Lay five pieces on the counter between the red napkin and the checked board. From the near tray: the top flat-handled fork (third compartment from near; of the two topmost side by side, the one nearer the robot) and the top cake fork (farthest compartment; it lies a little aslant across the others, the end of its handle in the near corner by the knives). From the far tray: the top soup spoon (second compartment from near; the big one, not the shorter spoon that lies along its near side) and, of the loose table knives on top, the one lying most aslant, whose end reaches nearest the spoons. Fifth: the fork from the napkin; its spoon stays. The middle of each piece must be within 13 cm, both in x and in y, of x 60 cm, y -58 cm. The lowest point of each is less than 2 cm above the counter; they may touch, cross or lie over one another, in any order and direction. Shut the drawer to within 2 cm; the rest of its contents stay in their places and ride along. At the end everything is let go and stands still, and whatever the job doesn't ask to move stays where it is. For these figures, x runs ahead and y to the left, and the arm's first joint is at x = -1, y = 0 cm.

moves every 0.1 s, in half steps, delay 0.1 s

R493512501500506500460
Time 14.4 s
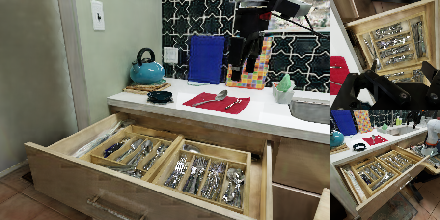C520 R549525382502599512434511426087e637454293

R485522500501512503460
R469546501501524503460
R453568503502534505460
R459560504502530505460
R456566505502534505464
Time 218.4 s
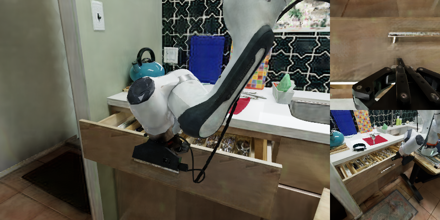C520 R509595406527579555410499545000e577463349

R561488613
R559488612
R559488612
R558488609
R557488609
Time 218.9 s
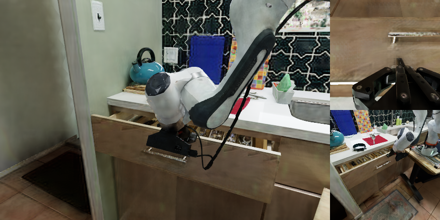C520 R517596422526579555410499544000e581463353

R555488603
R551490597
R543492589
R538496581
R533498574
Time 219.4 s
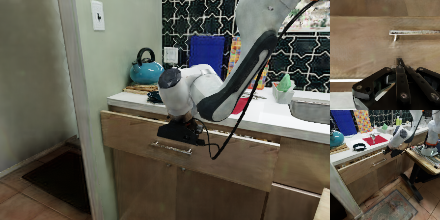C520 R525594435526579556410499544000e584463356

R529502568
R526504564
R524506563
R525506566
R525506566
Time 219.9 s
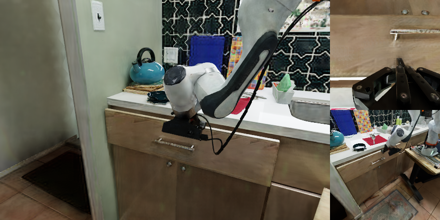C520 R528593442526579556410499544000e585463358

R521506560
R520506557
R519506555
R518506552
R517506549
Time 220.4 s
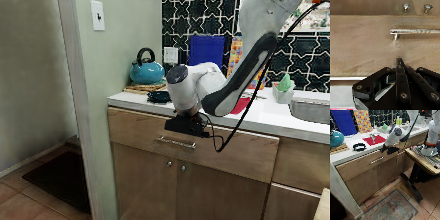C520 R530593447526579556410499544000e586464359

R517506549
R518506552
R517506549
R515506546e495514515
R514506543e493512515
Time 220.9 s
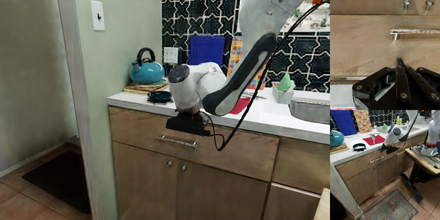C520 R532593449526579556410499544000e586464360

R511506538
R509506533
R507506529
R507506527
R507506527
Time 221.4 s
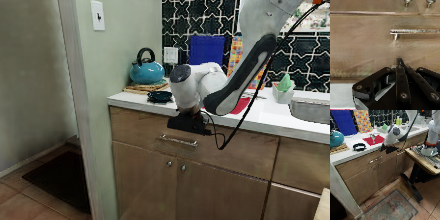C520 R532593451526579556410499543000e586465360

R507506527
R500506515
R494506504
R484504482
R474502460
R468490440499500497540
R469480427499502497540
R481478435499504497540
R487458426498506499540
R492444420498506499540
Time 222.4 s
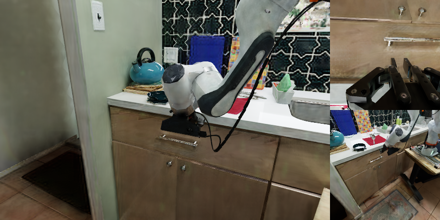C520 R525592444525578557409499541027e584464357

R496444421498506499540
R501450428499504497540
R509468445499504497536
R513484460497504497527
R516496470495504496517
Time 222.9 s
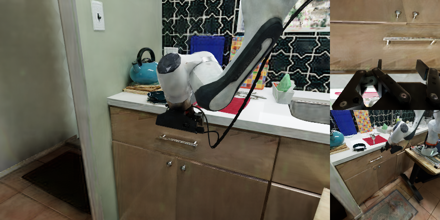C520 R522583436524578558409498542075e586459350

R516502474495504496508
R513502475495504496500
R511502476495504496500
R509498480
R504496486
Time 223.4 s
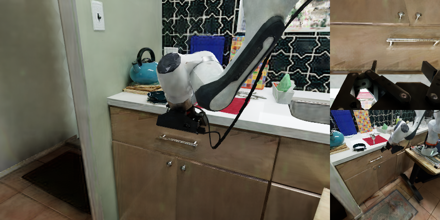C520 R523584434526578556410499543087e586459349

R503496493
R503496499
hold
hold
hold
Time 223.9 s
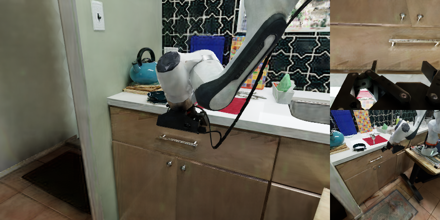C520 R524583433527578556410501543087e587458348

hold
hold
hold
hold
hold
hold
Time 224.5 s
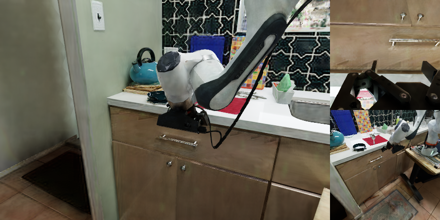C520 R524583433527578556410501544087e587458349

hold
hold
hold
hold
hold
